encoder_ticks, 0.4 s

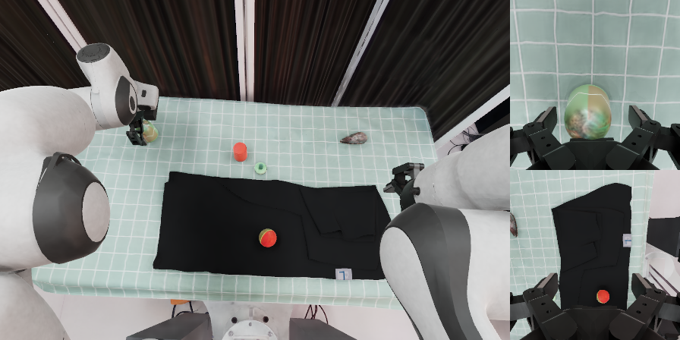R joints 1 -41 -1 -152 1 114 46, 342 -245 328, 5 2 -100, -100 1 -5, 85. L joints 6 39 4 -101 -4 139 54, 643 362 38, -2 0 -100, -100 -6 3, 85. Camera 210 3 864, 36 1 -93, 5 -100 1
2058,1577,2040,314,2055,3347,2567,85,2111,2495,2097,895,1998,3630,2667,85

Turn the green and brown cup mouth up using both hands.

2167,1744,2106,346,2187,3480,2601,85,2111,2505,2098,900,1998,3647,2665,85
